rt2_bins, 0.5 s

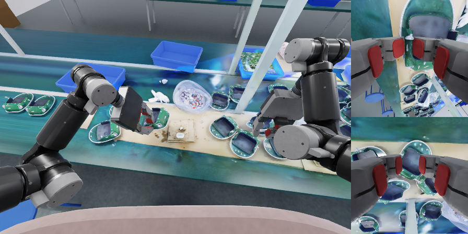R 451 -420 190, 1 0 -100, 17 98 0, 42. L 515 113 173, 24 -30 -92, 94 -17 30, 14. Base. Camera 77 1 808, 61 -2 -79, -1 -100 1

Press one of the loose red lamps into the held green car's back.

0 128 128 128 128 128 128 154 128 128 128 128 128 128 224 147 134 137
